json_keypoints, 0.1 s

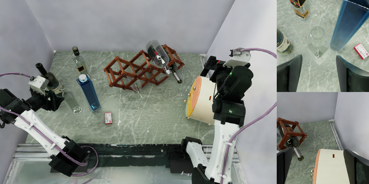R 262 -365 423, 97 -22 -11, -22 -97 -1, 87. L 202 343 262, 84 -38 -38, -41 -91 2, 59. Camera -191 -10 947, 52 -4 -85, 0 -100 4
{"right": {"points": [146.0, -338.5, 435.8, 274.2, -313.2, 423.2, 250.3, -417.1, 422.6]}, "left": {"points": [100.8, 388.6, 307.2, 185.9, 306.6, 262.8, 218.0, 378.7, 261.2]}}

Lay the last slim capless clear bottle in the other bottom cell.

{"left": {"points": [109.6, 389.4, 306.8, 198.2, 311.6, 261.6, 227.4, 384.3, 261.6]}}
